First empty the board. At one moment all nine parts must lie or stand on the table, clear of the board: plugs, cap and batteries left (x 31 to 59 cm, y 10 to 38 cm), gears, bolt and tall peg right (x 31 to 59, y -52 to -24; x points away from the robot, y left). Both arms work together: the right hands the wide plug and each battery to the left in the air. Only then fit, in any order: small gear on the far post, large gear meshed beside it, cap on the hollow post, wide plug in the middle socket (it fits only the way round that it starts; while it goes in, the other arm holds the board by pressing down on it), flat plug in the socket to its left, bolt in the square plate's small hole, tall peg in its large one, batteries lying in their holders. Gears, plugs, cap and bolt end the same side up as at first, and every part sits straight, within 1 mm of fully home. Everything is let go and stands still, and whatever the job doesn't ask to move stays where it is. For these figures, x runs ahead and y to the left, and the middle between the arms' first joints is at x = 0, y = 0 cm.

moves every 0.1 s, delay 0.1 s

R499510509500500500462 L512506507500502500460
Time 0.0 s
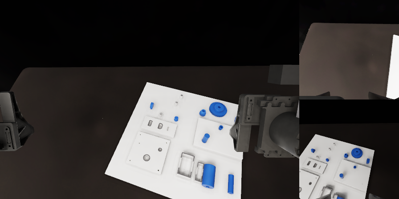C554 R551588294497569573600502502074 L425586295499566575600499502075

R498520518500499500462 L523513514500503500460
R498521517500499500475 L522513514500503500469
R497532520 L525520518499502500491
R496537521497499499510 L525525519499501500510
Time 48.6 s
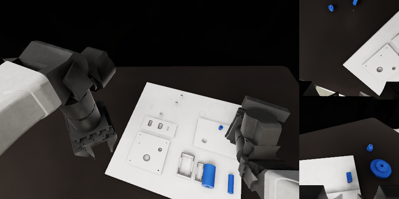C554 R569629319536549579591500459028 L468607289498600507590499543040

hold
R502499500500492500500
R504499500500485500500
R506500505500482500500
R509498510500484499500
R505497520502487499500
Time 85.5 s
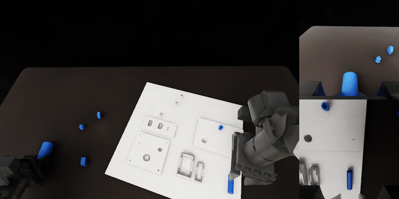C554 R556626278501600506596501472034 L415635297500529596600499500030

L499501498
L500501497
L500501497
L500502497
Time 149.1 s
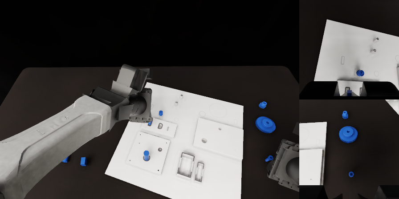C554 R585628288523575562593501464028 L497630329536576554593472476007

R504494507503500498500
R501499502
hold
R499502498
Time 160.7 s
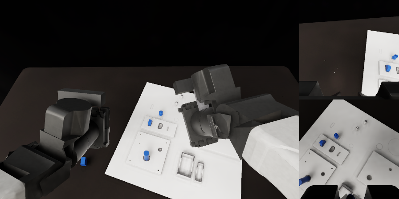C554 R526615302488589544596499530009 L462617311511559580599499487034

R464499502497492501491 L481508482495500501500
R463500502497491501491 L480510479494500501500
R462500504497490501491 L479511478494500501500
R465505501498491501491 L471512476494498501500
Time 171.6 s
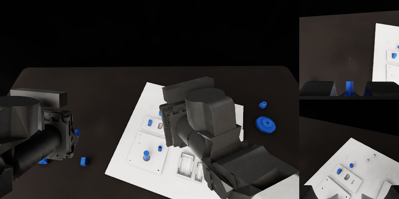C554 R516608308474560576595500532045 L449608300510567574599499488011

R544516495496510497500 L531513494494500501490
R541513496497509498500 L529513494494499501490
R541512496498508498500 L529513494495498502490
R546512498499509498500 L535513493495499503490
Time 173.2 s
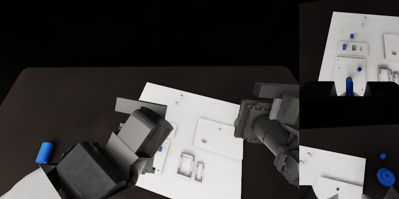C554 R566614314508559581600499491045 L495611292518575564597498476011

R533513503499506500500 L530515494497500503490
R533512505500506500500 L530516493496500504490
R534509508501507500500 L529516494496500504490
R541508511503508500500 L537515495496500504490
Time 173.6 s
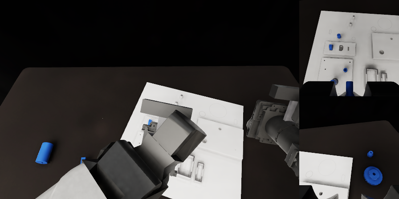C554 R577618315514559579598499483045 L506612291520576562596497473011

R534507508502507500500 L528517494497500504490
R529514506502507500500 L528518492496500504490
R524520506502507500500 L529518493496500505490
R526527506502508500500 L537518494496501505490
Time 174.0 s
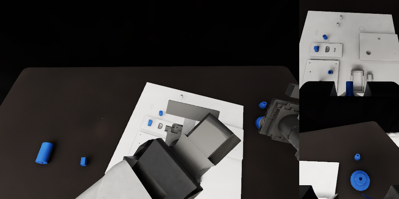C554 R588620318521557580597499475045 L518612290521577560595497470011

R526531503502509501500 L541522492496502504490
R524529500501509501500 L536527489495502505490
R516524497501507501500 L522527491495501506490
R509518496500505501500 L511533494496499506490
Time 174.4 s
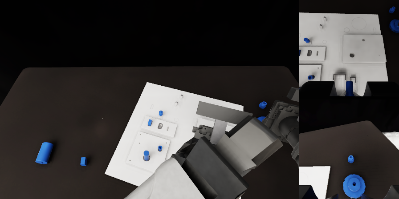C554 R594626321526554580595500469045 L532613288524578558594496467011

R505514494499503501500 L503537496497499505490
R504513493498503501500 L502537498498498504490
R503514492497503501500 L502539498498499504490
R503515491496503501500 L503538499499499503490
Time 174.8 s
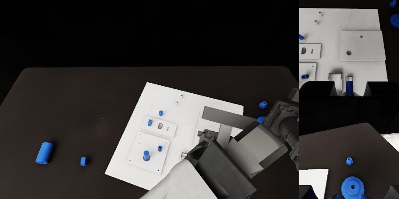C554 R595626322527552581595501468045 L533617287522580556594497467011

R503516491496503501500 L503535499
R502515491496502501500 L504533500
R502512493497502501500 L504531500
R501506496 L504528500
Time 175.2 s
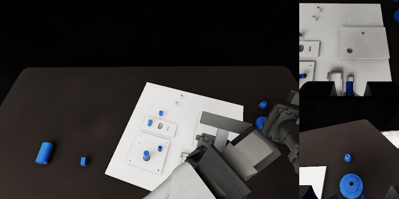C554 R596629320528554579594500466045 L533622287522580556594497467011

L503530499
L503531499
L503530499
L502528499499499503490
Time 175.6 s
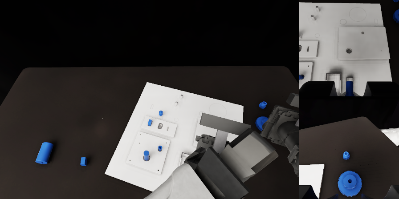C554 R596630319529555578594500465045 L534623287522580556594497467011

L502526499499499503490
L501524499499499503490
L501523499
L501523499
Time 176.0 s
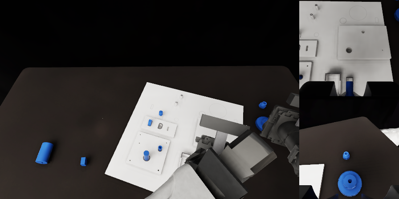C554 R596630319529555578594500465045 L534625287522580556594497467011

L501521499
L500515498
L500506499
L500498501
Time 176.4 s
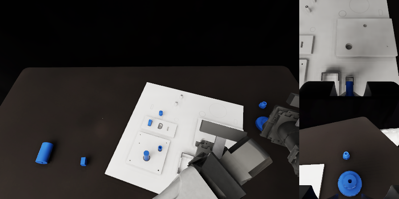C554 R596630319529555578594500465045 L534631287519582554595500467011

L501495502
L500496502
L499496501
L500496501
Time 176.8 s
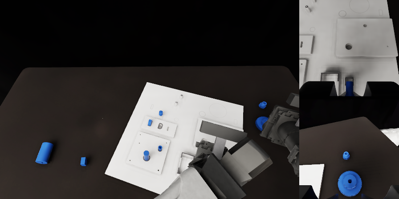C554 R596630319529555578594500465045 L534631287519581555595500468011

L499497500
L499497500
L499497500
L500497500
L499497500
L500497500
L500497500
L500497500
L500497501
L500497501
L500497500
L500497500
R504500510 L500499500
R509500520 L500502501
R512502527 L500504500
R512504529 L500507500
R508505518 L501506500
R504511508 L502506501
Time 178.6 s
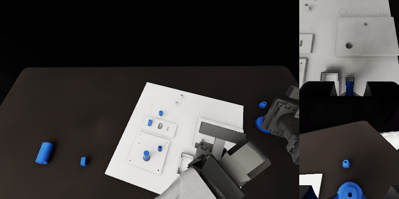C554 R599630326529553579594500465045 L534632287519581555595500468011

R502514502 L503506502
R502516502 L502507503
R502516502 L502507504
R502515501 L502506505
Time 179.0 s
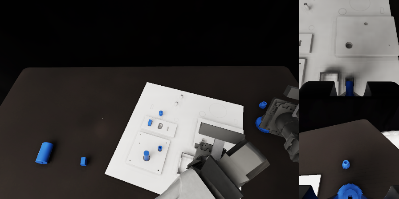C554 R599632328529554579594500465045 L534633287519581555595499468011

R501514500 L502507506
R501512500 L501508504504500499490
R501510500 L501509503507500498490
R501509500 L499509501510500498490
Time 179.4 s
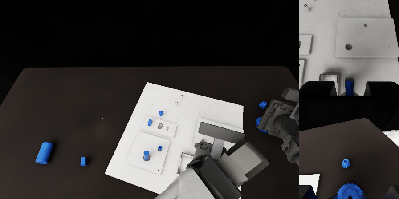C554 R599634328529554579594500465045 L534634288520580556595499468011

R501508499 L498504501512500498490
R501508499 L497503500513500498490
R501509499 L497504500514500499490
R501509498 L497504500510500501490
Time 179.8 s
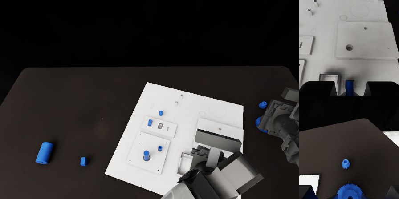C554 R600635328529553579594500465045 L534635287524572565595497468011

R501506499 L497504500506500502490
R501502499 L497505500503500503490
L497506500501501503490
L497506500
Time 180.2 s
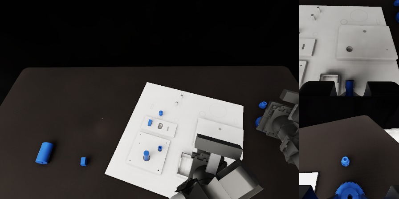C554 R600637328529555578594500465045 L534634287524568569595498468011

L497506500
L497506500
L497505500
L497505500
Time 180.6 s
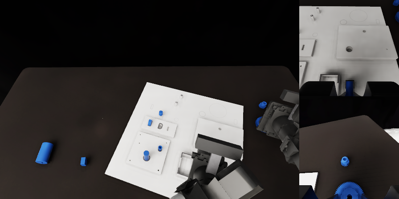C554 R600637328529555578594500465045 L534634287525568569595499467011

L497505500
L497505499
L497505499
L497505500
L497504500
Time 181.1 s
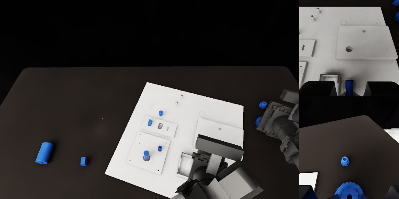C554 R600637328529555578594500465045 L534634287525567570595499467011

L497504499
L498504499
L498504499
L498504499
L498504499
L498504499
L498504499
L498504499
L498504499
L498504499
L498504499
R500499500500500500460 L505494503502500497514
R500499500500500500460 L512484507504500493514
R500499500500500500470 L512485507504500493514
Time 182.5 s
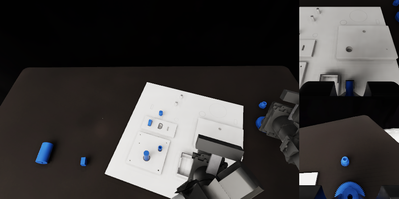C554 R600637328529555578594500465031 L534634288524567570595500468019

R500499500500500500471 L514485505503500492500
R500499500500500500471 L514485505503501492500
R500499500500500500471 L514485505503501492500
R501484502502500500490 L514485505503500492500
R501469505503500499490 L514485505503500492500
R501465505503500499490 L513486505502500492500
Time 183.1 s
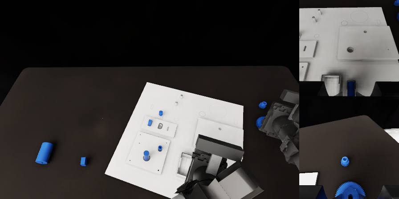C554 R600637327529555578594500465030 L534634288523567571595501468025

R501446507505497498490 L510472502502500493500
R501433508507495498490 L507459498501500495500
R485441510507492498490 L504447495500500496500
R471455511507489498490 L502435494500499496500
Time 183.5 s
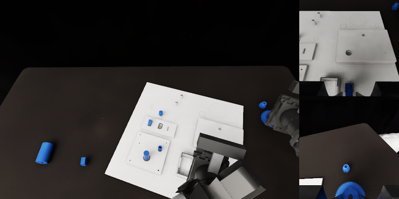C554 R600624328528552581594501466030 L535632289525565572595500468025

R459474511505488499490 L499432491500499496500
R450491511503487500490 L485442491500498496525
R447497509503487501490 L470456491500497498525
R449497508504488500490 L458468492499495500514
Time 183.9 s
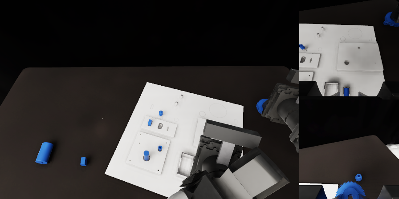C554 R590617332520547586597502476030 L536616289527563573595496468045

R465491508505492500490 L465481494498496501500
R465485511507493499490 L467489498498496501500
R463483513508493499490 L469494498498497501500
R456485513509492499490 L467496496498497501500
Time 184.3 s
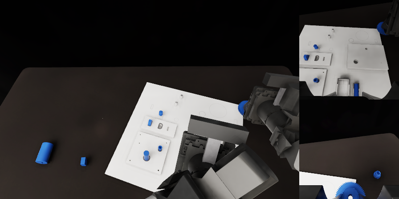C554 R577620333511548587599502486030 L526612288524564573596497471050

R464487510507493500490 L478491497
R466488510507494500490 L480487498
R466488511507494500490 L479487499500499497500
R460490512508493500490 L473489498
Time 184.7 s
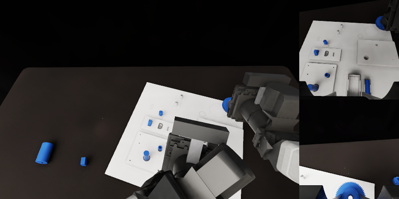C554 R565619335503544590600502495030 L519614288520565573597499474050

R466493509506495500490 L482488499
R465496509506495501490 L484488499500500497500
R466498511505495500490 L485488498500501496500
R460500513506494500490 L479491497500501497500
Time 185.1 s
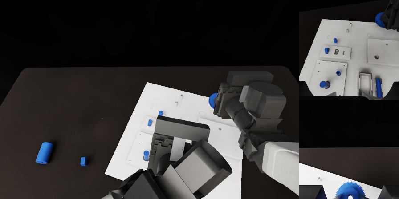C554 R553617338496539592600502504030 L511614288517566573597500477050

R469503510504495500490 L483490497500501497500
R466501511504495500490 L484489499500501497500
R465498513506495500490 L484489499500501496500
R459497516507494500490 L479491497500501497500
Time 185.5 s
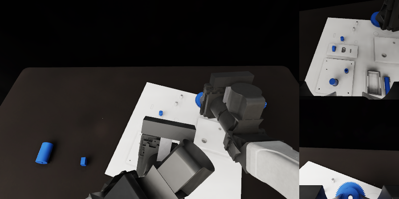C554 R543618339489537592599502511030 L505614288515566573598501479050

R467496514506495501490 L484491497500501497500
R465494515507494501490 L482491498500501497500
R464491517509493501490 L479492498500501496500
R469491518508494501490 L480493497500501497500
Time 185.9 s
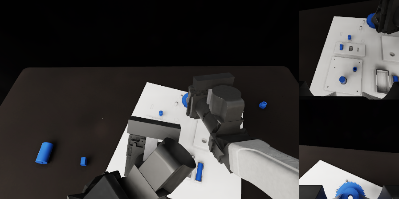C554 R532620341483534592598501518030 L498615288513567573598502480050

R472501515507495501490 L474492498500500497500
R477509512505497501490 L474492498500501497500
R485511510504499500490 L466494498500500497500
R490510508503499500490 L460494500500500497500
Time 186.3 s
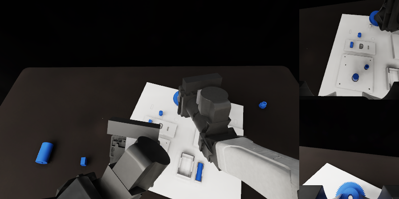C554 R525623343478531593597501523030 L488615289511567573599503483050

R493505507504500500490 L459494501500500496500
R495500507504500501490 L472493500501501496500
R496501506504500500490 L474493500501502496500
R496504504 L473494500501502497500
